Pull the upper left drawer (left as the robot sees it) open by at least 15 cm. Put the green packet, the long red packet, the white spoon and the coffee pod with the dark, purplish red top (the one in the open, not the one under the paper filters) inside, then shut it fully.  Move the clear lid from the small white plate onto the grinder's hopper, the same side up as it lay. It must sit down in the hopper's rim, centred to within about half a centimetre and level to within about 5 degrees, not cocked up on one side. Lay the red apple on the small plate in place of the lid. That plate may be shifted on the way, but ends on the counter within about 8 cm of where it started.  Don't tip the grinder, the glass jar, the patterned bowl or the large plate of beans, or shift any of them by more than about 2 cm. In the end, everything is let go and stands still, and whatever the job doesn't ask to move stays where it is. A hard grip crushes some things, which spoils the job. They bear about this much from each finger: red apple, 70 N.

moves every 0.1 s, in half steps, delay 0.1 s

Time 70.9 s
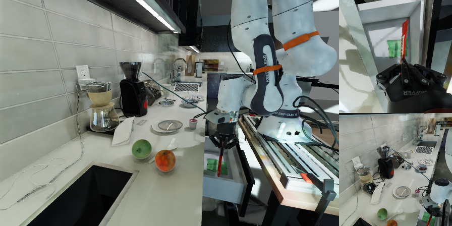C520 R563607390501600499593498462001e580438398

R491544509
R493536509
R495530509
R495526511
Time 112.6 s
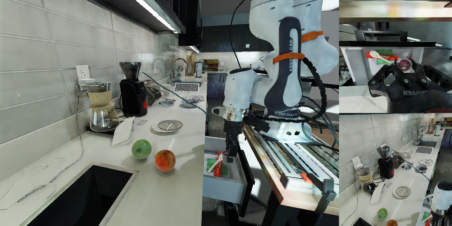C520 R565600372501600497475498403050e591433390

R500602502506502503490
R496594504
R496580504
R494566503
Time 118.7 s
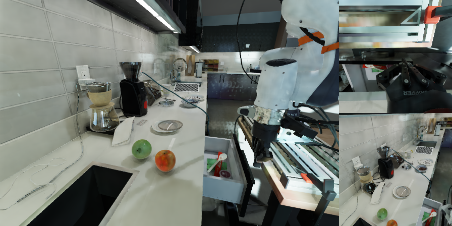C520 R581592353502600498475499403000e609426384

R486586483504502504500
R475580486505502506500
R459562490507502509500
R447546493507502511500
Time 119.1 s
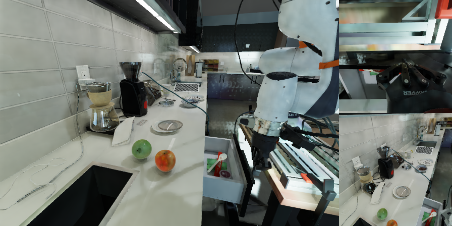C520 R580601353500600500475500403000e602432375

R428536499509500515500
R408532505512500519500
R390532510512500525500
R379536513515500527500
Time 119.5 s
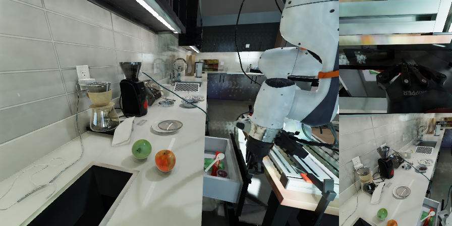C520 R573604354495600505474504404000e602436367

R373540516517498529500
R371542518517496531500
R369542520519496530500
R369542522519494530500
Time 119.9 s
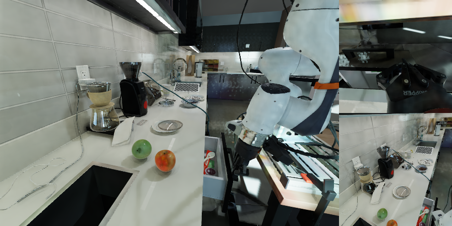C520 R559607358485598513472508404000e604443356

R371540520519494530500
R379536519517494529500
R389532516515494527500
R413524510512494521500
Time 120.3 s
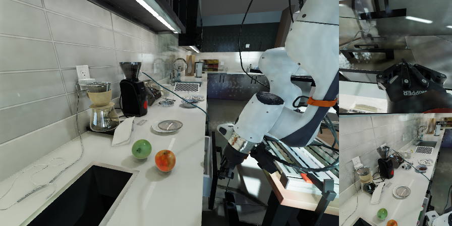C520 R549611360477595519471511405000e604450349

R422518507510494519500
R430514506507494515500
R434510504505494516500
R436508504505494514500
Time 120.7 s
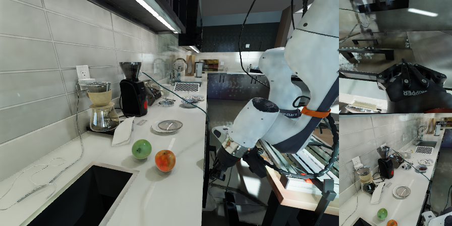C520 R543612362473594521471513405000e604454345

R444508503505494514500
R446506501505494512500
R446506501503494510500
R444506503503494510500
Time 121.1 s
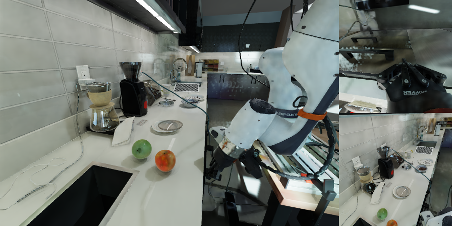C520 R540613362472593522470513406000e603456344

R444506503503492510500
R446506501503492510500
R452506500503492508500
R456506500503492508500
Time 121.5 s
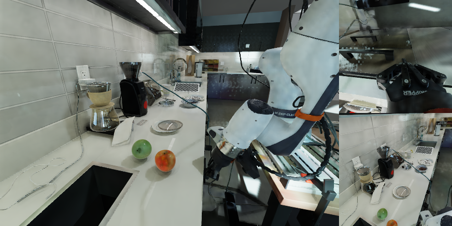C520 R538613363471593522470513406000e603456344

R460504500503492508500
R462504498503492508500
R462504498503492508500
R464504497503494508500
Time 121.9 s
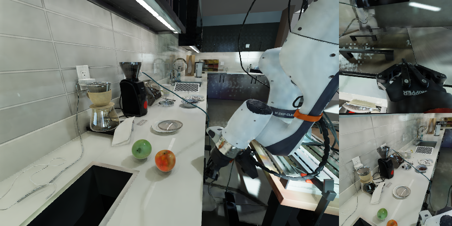C520 R537613363470593522471513405000e602457344

R472504497503496506500
R480502496
R486502497
R490500497
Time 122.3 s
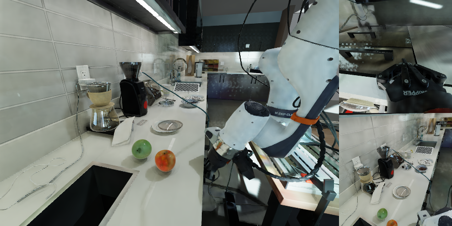C520 R534613363469592523472514405000e602459343

R492500497
R492500497
R517494490
R545488484
R566476480
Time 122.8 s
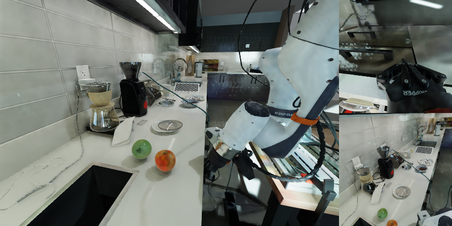C520 R535613362468592522472514405000e604459342

R587468482
R583446488491500485514
R573428491481502470512
R556404499472504456522
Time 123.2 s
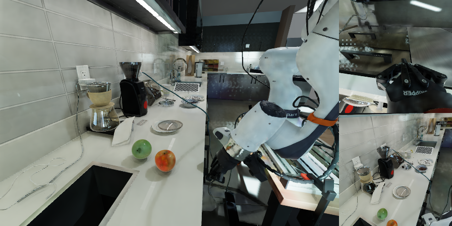C520 R542610359468592522475514404012e607453346

R546386498467504447512
R538372495463502445522
R535364491463498445513
R530352493466500457516
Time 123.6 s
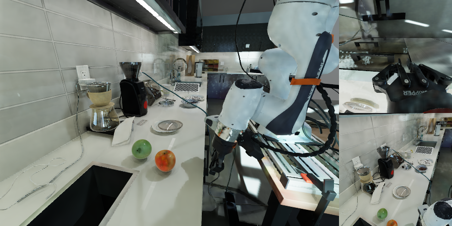C520 R543596361495600507474506404034e601435372

R524348500471504469507
R514342505478512482500
R511342509483516488500
R504340518487520493500
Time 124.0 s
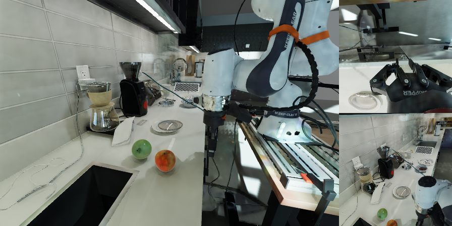C520 R540577362504600497470498405040e608425392

R499340528489524495500
R506382524494518497500
R517428514498512496500
R528470503500506496500
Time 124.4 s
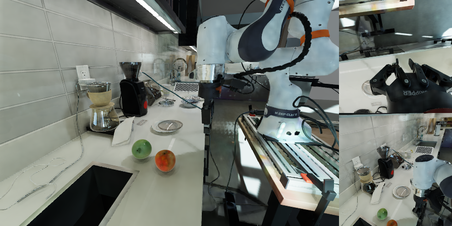C520 R536558366503599490462492408040e619421405

R532494499503504494500
R532504499503504494500
R532502499503504494500
R526500498
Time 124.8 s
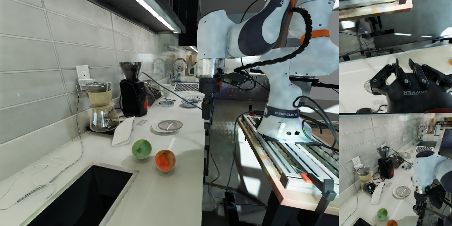C520 R538558366505599491460493408040e622420407

R518496494
R512494495
R506492497
R502494500
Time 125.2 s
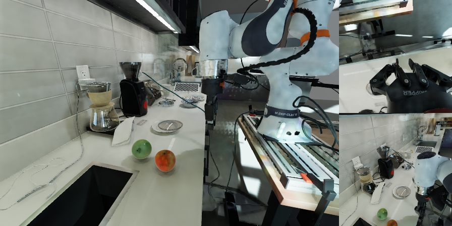C520 R540558366506599492460495409040e623420407

hold
hold
hold
R498504502
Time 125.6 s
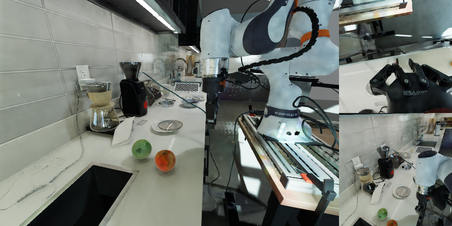C520 R541557366506599491460494409040e623420408

R498504502
R498502500
R496502500
R496502500
R496502500
R496502500
R496502500
R496502500
R496502500
R496502500
R498504502502498500500e496500496
R501508508506496499500e495500494
R503512516510492499500e493500493
R510518525516488499500e491500491
R515524535522486498500e491500489
R520528546526482498500e491500487
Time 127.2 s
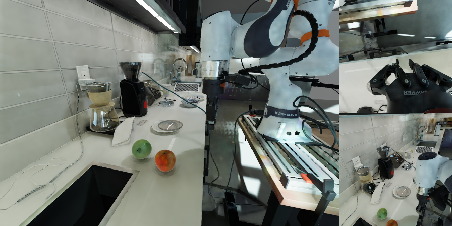C520 R541559369506600498465500406040e622420407

R525532554532480495500e489502485
R528534564536476495500e486502483
R527532570540472496500e486502481
R525532576542470498500e484502481
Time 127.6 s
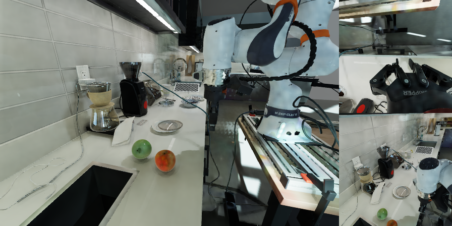C520 R544564378507598517478518404040e620421405

R522528582544468498500e484502481
R516526587546464500500e482504480
R508520588548462502500e480504480
R500516586549460504500e478504480
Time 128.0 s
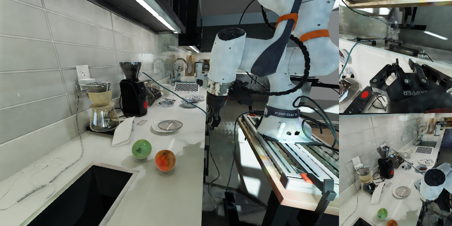C520 R546567392501591541495541409040e617421402

R494512583549458504500e476506480
R485506578547456506500e474506480
R478502570545454508500e474506482
R471500561541454508500e474508482
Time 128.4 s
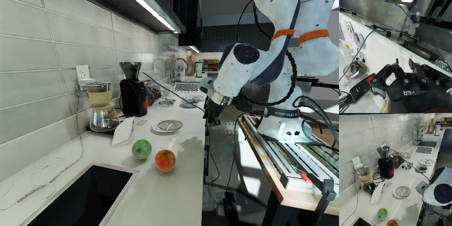C520 R543568405486578561514563423040e614422400

R466498549539452508500e474508482
R461496538535452511500e474508484
R458496524533452511500e474508484
R457496512529452511500e475508486
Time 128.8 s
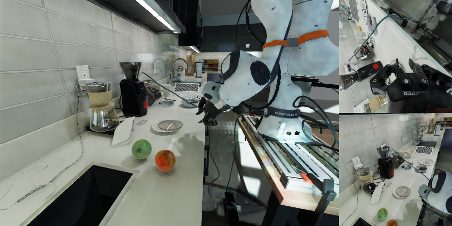C520 R535567412462562569528579445040e610423397

R458498502525454510500e475508488
R461500494521454510500e477508492
R465502487517458508500e479508494
R470504483513460509500e481506494
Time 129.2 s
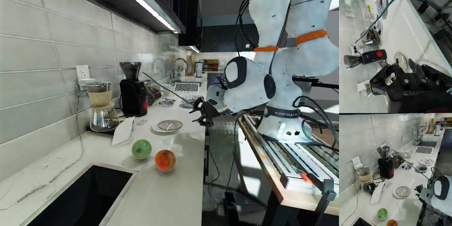C520 R528566412444552565534585460040e606424396

R476506478511464507500e484506496
R484506477507470505500e487506495
R490506479505474506500e490504497
R494506482504480504500e492504497
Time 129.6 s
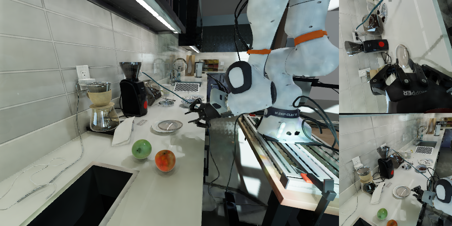C520 R523566409432547556536588470040e604425395

R501506488502486502500e496502498
R507506493502492500500e498502498
R510504497
R512504499
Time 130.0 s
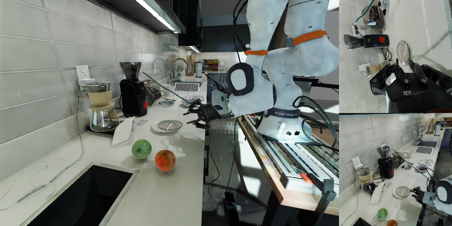C520 R521566407428546553537589473040e603425395

R512504499
R512504499
R510504499
R508502499
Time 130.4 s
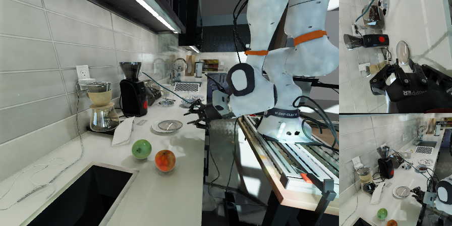C520 R522567407428546553537589474040e603425395

hold
hold
hold
hold
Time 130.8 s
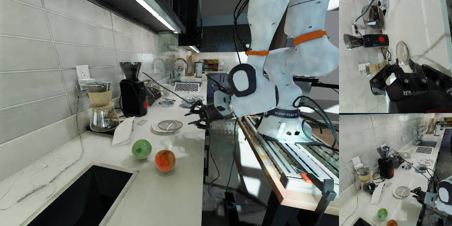C520 R523567407428546553537589474040e603426395

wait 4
R490514505502500504500
R483528510
R485532509
R483542510502502504500
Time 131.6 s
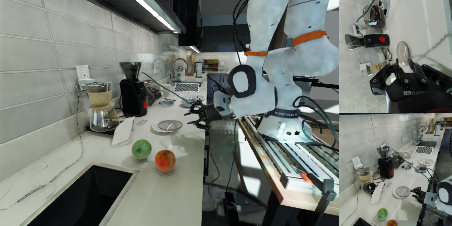C520 R522568408427544552535590474040e601427394

R479544508
R479544508504502504500
R480540506
R482536506
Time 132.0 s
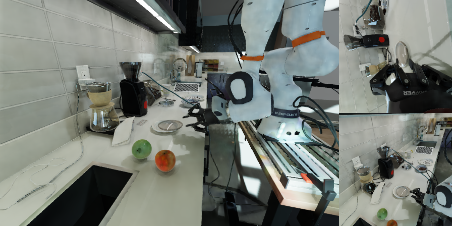C520 R520572410426541553533591476040e595430392

R482534506504500502500
R483530508
R487524507
R489522507
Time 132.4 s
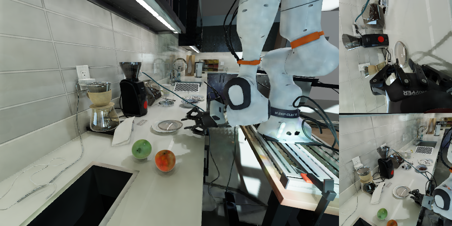C520 R519575410425540553532592477040e590433390

R487520509
R489516509
R491514509
R493512507
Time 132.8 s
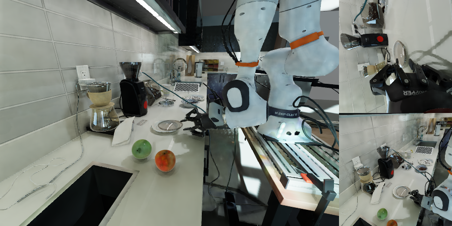C520 R518577410425540553532592477040e588434390

R495510507
R494508505
R496506502
hold
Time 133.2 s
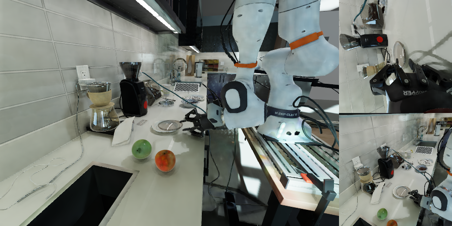C520 R517578411426540554532592477040e587435389

hold
hold
R502496498
R502496498
R502496498
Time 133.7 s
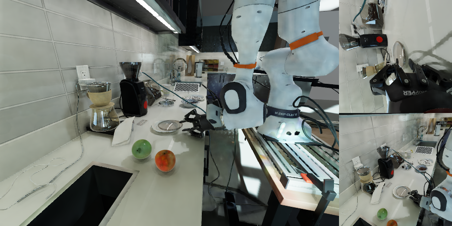C520 R517578411426540554533592477040e586435389

hold
hold
hold
hold
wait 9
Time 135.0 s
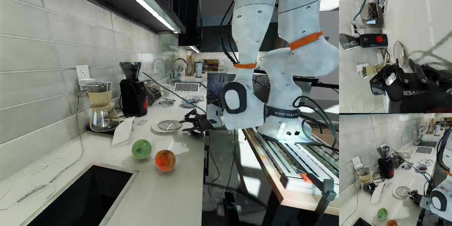C520 R517578411426540554532592477040e586435389

hold
R496500504
R491500509
R491502509
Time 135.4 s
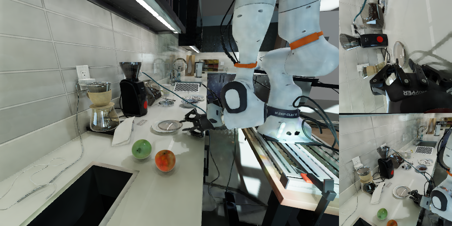C520 R517577411426539554532592477040e587435389

R487502509
R481504508
R480504506
R480504506500500500500
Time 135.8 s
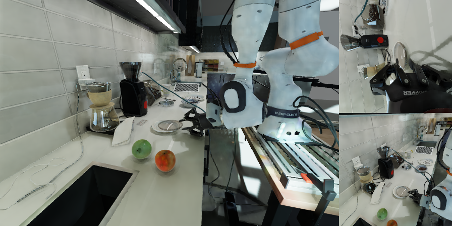C520 R516577413426539555532592477040e587435390

R480506506
R480508506500500502500
R482508506
R484510505
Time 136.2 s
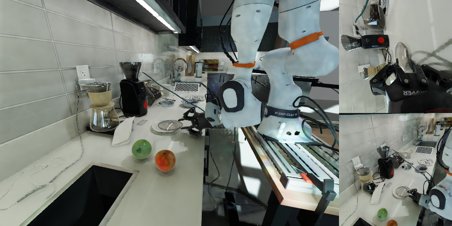C520 R515576413426538555531592477040e587435390

R486510503
R486510503502498500460
R486510503502498500460
R486510503502498500463
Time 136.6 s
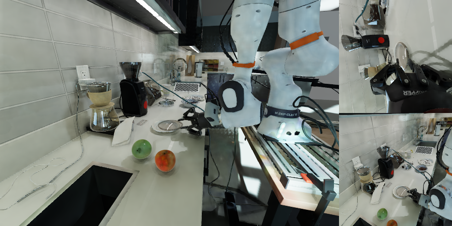C520 R515576413425538555530593478027e586435390

R488512505500500500474
R492512505500500500484
R496512502500500500494
R500510500
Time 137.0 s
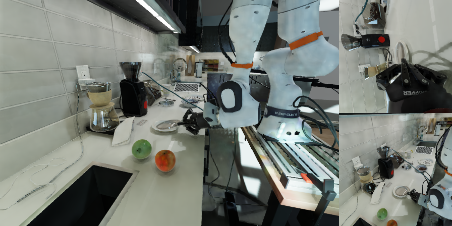C520 R513576414425537555530593478002e586435390

R504510498
R504506498
R504504496
R504504496
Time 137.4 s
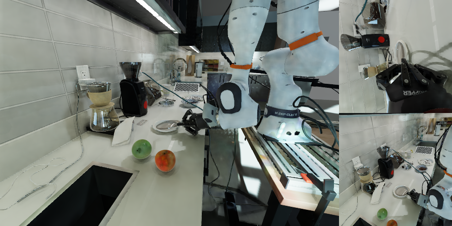C520 R513577414425537555530593478002e585436390

R504504496
R504504498
R504502498
R504502498
R504502498
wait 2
R502482500505500506498
R502462500509500511498
R502424502509500511498
R500388504509502511498
R501348506507502507498
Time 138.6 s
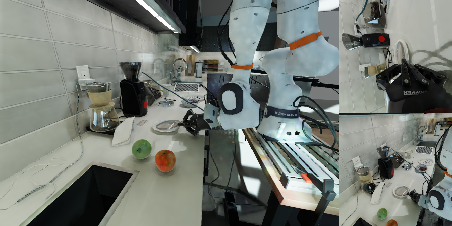C520 R513575413424535555528594479002e588434391

R501316506504502502498
R507346505
R511340511500500498498
R516338517500500496498
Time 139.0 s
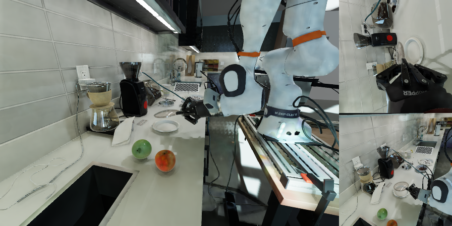C520 R511557412424535555528594479002e605425397

R512328523499502494498
R512362521
R510356521498500498498
R508356525498498496498
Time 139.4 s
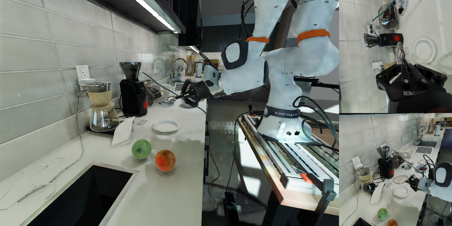C520 R510538413425538554530593477002e626420405

R501344532
R496332539498498496498
R490326539498496496498
R486326539497496494498
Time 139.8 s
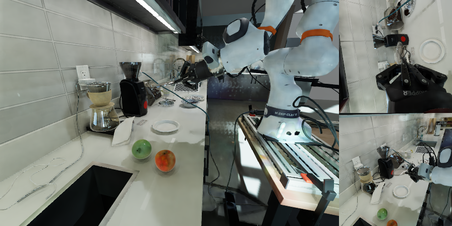C520 R508519417426541553534591476002e644421411

R483328538497494494498
R481332538497494494498
R481336536497494494498
R479338538495494494498
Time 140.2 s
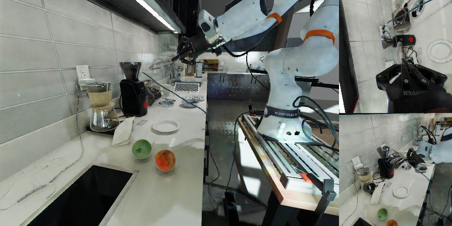C520 R505495422426544551536590475002e657425415

R477340536495494494498
R484386528498494496498
R493432515500496496498
R500474504
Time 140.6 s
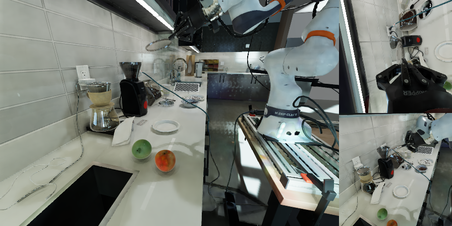C520 R502476427426545550537589474002e662427416

R502492498
R502494500
R502494502
R502492504
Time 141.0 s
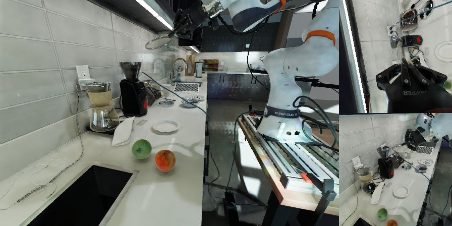C520 R502476426426547549539588475002e662427417

R502490504
R504492504
R504494502
R504498502
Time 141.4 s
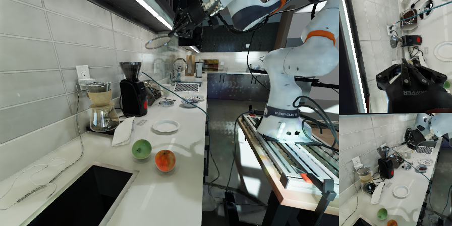C520 R502475427426547548540588475002e662427418

hold
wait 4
R500504498e500500498
R494508497498496496498e493496495
R487514493497494492498e485492487
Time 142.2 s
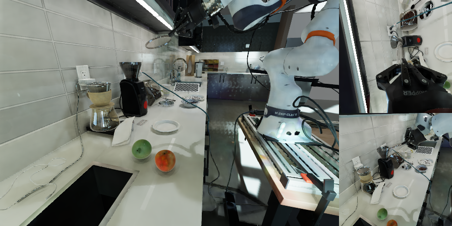C520 R502475427426547549540588475002e662427418

R475522488495488488498e472486479
R460526484495484484498e455478468
R442528485492482483498e438472460
R427526489492480483498e419468453
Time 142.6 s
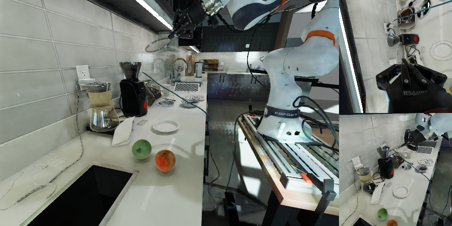C520 R500479424428554542548584474002e660426417

R411522492493476487498e403466451
R398518499493476491498e391466452
R386514511491476495498e380470457
R380510523492476501498e372474466
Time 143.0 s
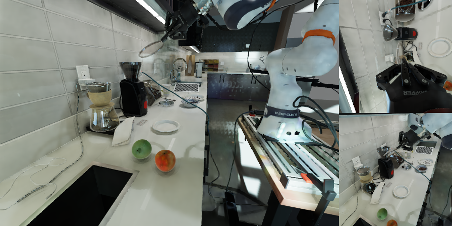C520 R491481423427562531557579476002e650423412

R373502540495478507498e365480474
R371498558497482512498e362488485
R371494580499486516498e361494495
R377492600502490522498e364502505
